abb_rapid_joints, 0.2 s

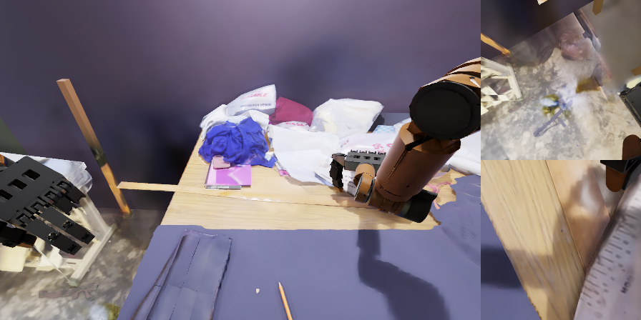R joints 12 89 82 92 55 -60 -11, 697 -431 35, -8 9 -99, -36 92 11, 100, tips -83 -51 163, -154 -176 131, -127 -197 133, -37 -90 43, -19 -109 35. L joints -71 -31 -138 95 -151 -109 -99, 397 471 139, 2 11 -99, 22 -97 -11, 101, tips -97 62 158, -140 167 148, -116 190 146, -37 90 42, -18 109 35. Torso joints 611. Base. Camera 92 0 601, 80 0 -60, -1 -100 0
T_ROB_R: MoveAbsJ [12.5,88.8,82.1,92.0,54.8,-59.7,-10.5], vmax, fine, tool0;
T_ROB_R: g_MoveTo 99.8;
T_ROB_R: Set_thumb [-83.3,-50.8,163.3];
T_ROB_R: Set_index [-153.5,-176.5,131.5];
T_ROB_R: Set_middle [-126.8,-196.5,133.1];
T_ROB_R: Set_ring [-37.1,-90.2,42.7];
T_ROB_R: Set_little [-18.8,-108.8,35.1];
T_ROB_L: MoveAbsJ [-71.1,-31.1,-138.2,94.8,-150.8,-109.4,-99.2], vmax, fine, tool0;
T_ROB_L: g_MoveTo 101.4;
T_ROB_L: Set_thumb [-97.5,62.4,158.3];
T_ROB_L: Set_index [-139.6,167.3,147.6];
T_ROB_L: Set_middle [-116.3,189.6,145.9];
T_ROB_L: Set_ring [-36.9,90.5,42.3];
T_ROB_L: Set_little [-18.5,109.0,34.7];
Set_torso [610.5];
Set_base [0.0,0.0,0.0];

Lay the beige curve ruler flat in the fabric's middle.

T_ROB_R: MoveAbsJ [16.3,89.4,82.8,95.7,55.3,-60.2,-11.3], vmax, fine, tool0;
T_ROB_R: g_MoveTo 95.7;
T_ROB_R: Set_thumb [-83.0,-50.2,163.5];
T_ROB_R: Set_ring [-37.2,-90.4,42.6];
T_ROB_R: Set_little [-18.9,-109.0,35.0];
T_ROB_L: g_MoveTo 100.4;
T_ROB_L: Set_thumb [-97.7,61.9,158.6];
T_ROB_L: Set_index [-139.7,167.3,147.1];
T_ROB_L: Set_middle [-116.3,189.5,145.8];
T_ROB_L: Set_ring [-36.8,90.5,42.7];
T_ROB_L: Set_little [-18.2,108.9,35.3];
